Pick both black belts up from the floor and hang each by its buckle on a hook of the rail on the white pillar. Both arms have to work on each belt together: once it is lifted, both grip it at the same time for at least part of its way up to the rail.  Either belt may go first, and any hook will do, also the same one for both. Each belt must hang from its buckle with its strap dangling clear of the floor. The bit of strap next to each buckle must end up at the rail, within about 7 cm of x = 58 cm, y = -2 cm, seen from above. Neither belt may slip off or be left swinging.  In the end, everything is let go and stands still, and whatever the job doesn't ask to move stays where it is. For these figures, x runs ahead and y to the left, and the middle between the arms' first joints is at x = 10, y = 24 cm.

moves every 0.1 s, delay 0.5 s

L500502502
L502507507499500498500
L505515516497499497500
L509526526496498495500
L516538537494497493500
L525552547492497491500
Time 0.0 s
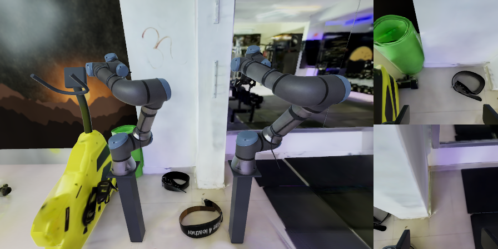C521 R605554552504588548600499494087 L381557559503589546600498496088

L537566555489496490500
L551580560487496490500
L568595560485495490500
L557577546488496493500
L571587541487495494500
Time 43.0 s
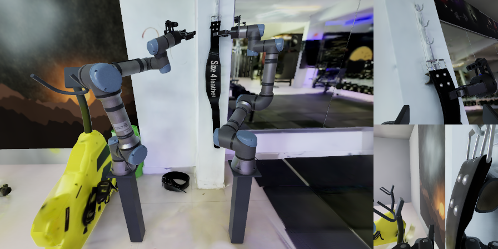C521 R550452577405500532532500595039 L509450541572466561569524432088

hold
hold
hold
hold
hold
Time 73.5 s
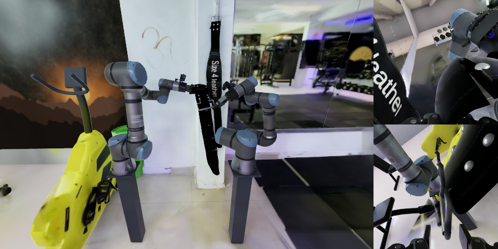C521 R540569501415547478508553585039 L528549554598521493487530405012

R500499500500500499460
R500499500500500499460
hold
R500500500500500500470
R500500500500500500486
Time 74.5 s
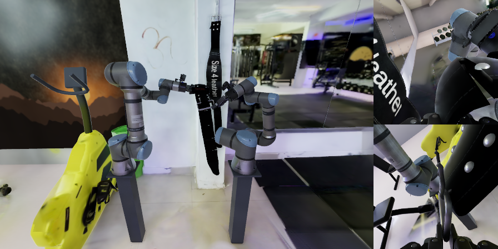C521 R539569501415548478508553584012 L528549554598521493487530405013

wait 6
R499492493492502500490
R498483487484503500490
R496474482476505499490
R495468479471506499490
R494464478469506499490
R494461479468506499490
R493459480467506499490
R493458482467506499490
R493457484466506498490
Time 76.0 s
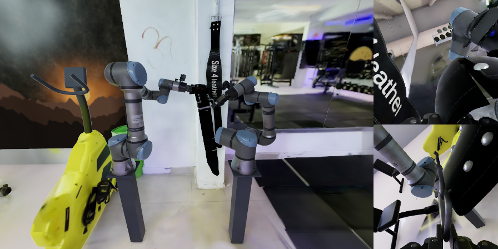C521 R539565498415545474511564576012 L528549554598521493487530405012

R493457486466506498490
R493456489466506498490
R492456491466506498490
R492455493467507498490
R492455495467507498490
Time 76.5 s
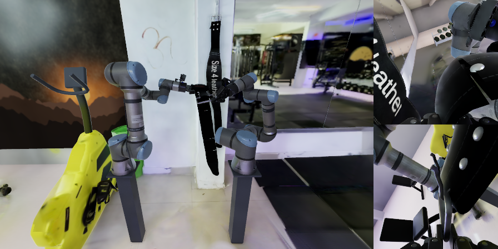C521 R537553492413536466516585550012 L528549553598521493487530405012

R492454498467507498490
R491454500467506498490
R491454503466506499490
R491455505466506499490
R491456508466506499490
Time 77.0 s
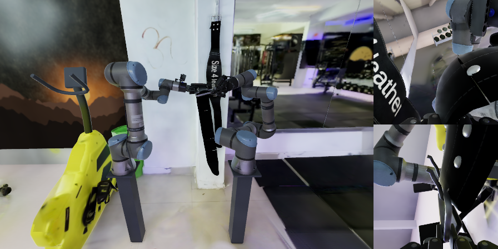C521 R535540490411526461521596516012 L528549553598521493487530405012

R491456510466506498490
R491457512466506498490
R491457514467506498490
R491458517467507498490
R491459519467507498490
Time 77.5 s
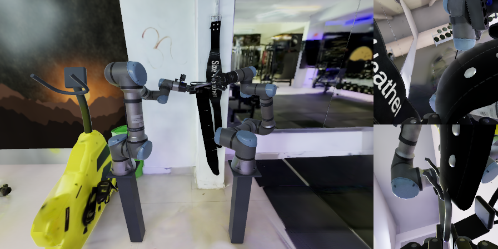C521 R532526490409514461523595480012 L528549553598521493487530405013

R492460521466507498490
R492461523466506498490
R492463525466506498490
R492464527466506498490
R492466528466506498490
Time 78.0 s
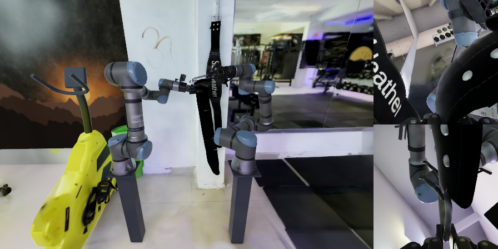C521 R530514495407503464523582447012 L528549553598521493487530405013

R492467530467506498490
R492469532467506498490
R493471533467506498490
R493473535466506498490
R493475536466507498490
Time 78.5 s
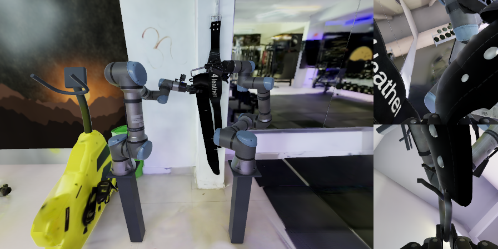C521 R527503502404494471520558421012 L528549553598521493487530405013

R494480529473505499490
R496485522479504499490
R497490515486503499490
R498493510490502500490
R498495507493501500490
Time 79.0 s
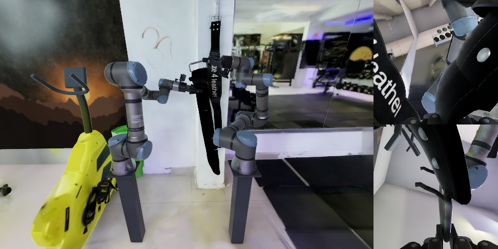C521 R525494512402489481516526405012 L528549553598521493487530405013

R499496506494501500490
R499497505495500500490
R499497504496500500490
R499497504496500500490
R499498503497501500490
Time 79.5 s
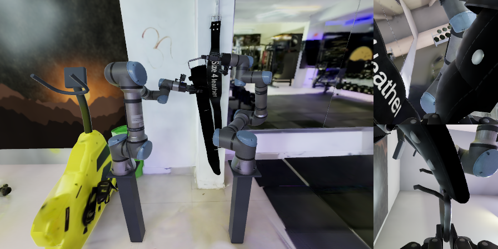C521 R524490518402487487512508401012 L528549553598521493487530405013

R499498503497501500490
R499498503497501499490
R499498503497501499490
R499498503497500499490
R499498503497500500490
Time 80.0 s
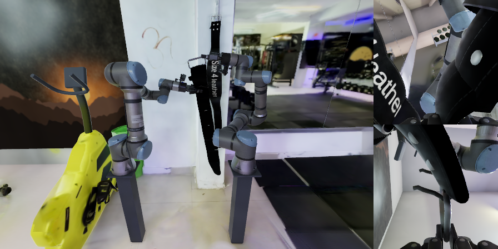C521 R523489520402487488511504401012 L528549553598521493487530405012

R499498503497500500490
R499498502497500500490
R499498502
R499498501
hold
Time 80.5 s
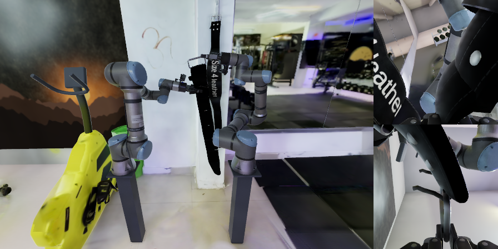C521 R523489521401487490510500401012 L528549553598521493487530405012

hold
hold
hold
R502482501497501501490 L501486497497501502490
R505464504494502503490 L502472494495502503490
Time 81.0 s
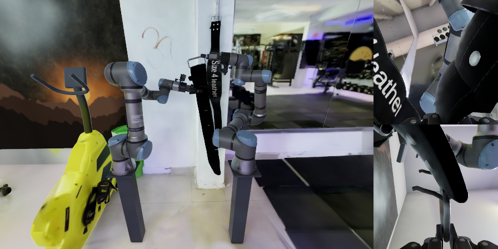C521 R523489522401487490510498401012 L528549553598521493487530405012

R508448507491503504490 L503459491492503504490
R511437509489503505490 L504450489490504505490
R512432511489503505490 L505445488489504505490
R513430512488503506490 L505443487488504506490
R514430512488503506490 L505442486488504506490
R515431512488503506490 L505441486488503506490
R515432512488503506490 L505441485488503506490
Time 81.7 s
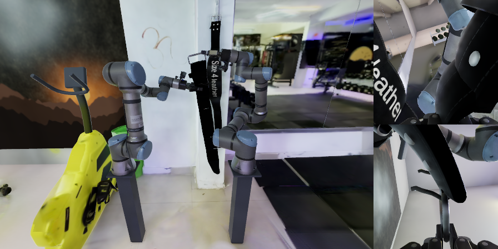C521 R524480523402484493509493401012 L528542552597523491485525404012

R516432512489503506490 L505441485488503506490
R516433513489503506490 L505441485488503506490
R517434513489503506490 L505441485488503506490
R517435513488503506490 L505440486488503506490
R517435514488503506490 L506440486488503506490
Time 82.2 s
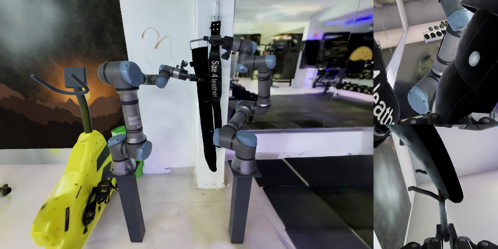C521 R528459527402478499506481402012 L530525549595527484480512403012

R513451510491502504490 L504455489491502504490
R509467506494501503490 L503469492494501503490
R505481503497500501490 L502482494497501501490
R502491501 L501491497
R501496500 L501496498
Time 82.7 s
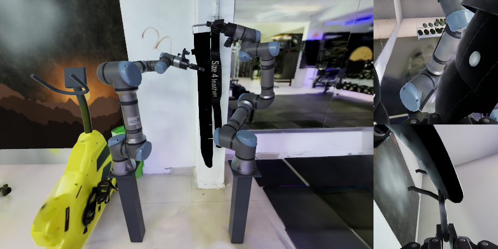C521 R534439532404472505504469405012 L531507545593530478477499403012

R500498499 L501498499
L501499499
hold
hold
L500500500500500500540
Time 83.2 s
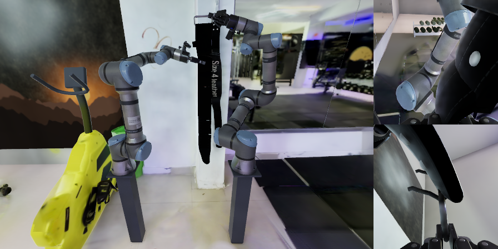C521 R536431534405470507504464407012 L532499543592531475476494403012

L500500500500500500540
L500500500500500500540
L500500500500500500540
L500500500500500500540
L500501500500500501540
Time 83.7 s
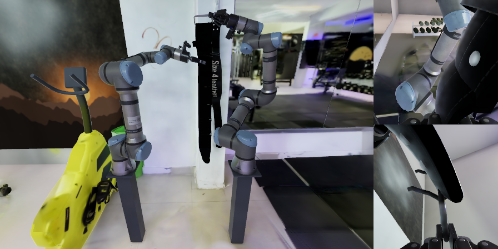C521 R536431533405471507505464407012 L532499543592531475476494403012

L500501500500500501540
L500501500500500501536
R501500502 L500501500500500500535
L500500500500500500527
L500500500500500500511
